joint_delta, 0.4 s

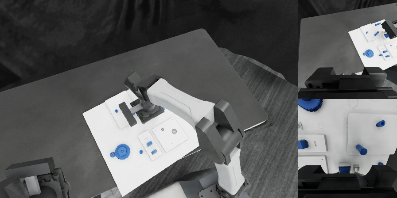R joints 19 123 97 -62 -1 -78, 401 -151 36, 3 4 -100, 99 12 4, 51. L joints 1 62 61 -56 9 13, 239 236 173, 55 -15 -83, -26 -97 0, 30. Camera 147 0 762, 38 -18 -91, -43 -90 0

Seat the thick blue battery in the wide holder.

R497498527450499502501 L500500500500500500502
